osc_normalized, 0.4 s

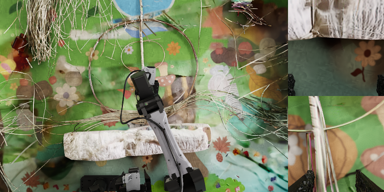R 509 -21 31, 42 -1 -91, -7 -100 -2, 49. L 95 37 95, 34 5 -94, 10 -99 -1, 94. Camera 447 -6 722, -1 0 -100, 0 -100 0

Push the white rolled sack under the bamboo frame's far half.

[-0.004, -0.001, -0.004, 0.003, -0.004, -0.001, -0.06, 0.000, 0.000, 0.000, 0.000, 0.000, 0.000, -1.00]
